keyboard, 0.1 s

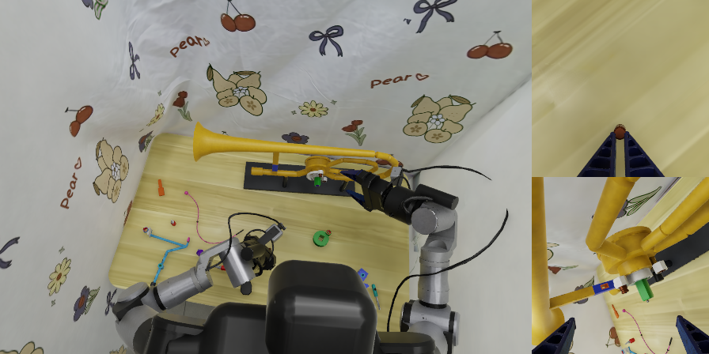R 257 1038 455, -58 52 63, 34 86 -38, 80. L 26 1247 296, 37 86 34, 68 0 -74, 9. Camera 1292, 1 91 41, 100 -1 0

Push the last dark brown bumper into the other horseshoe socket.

R> x1 L> d6 r6 w4 i2 e2 j1 x9
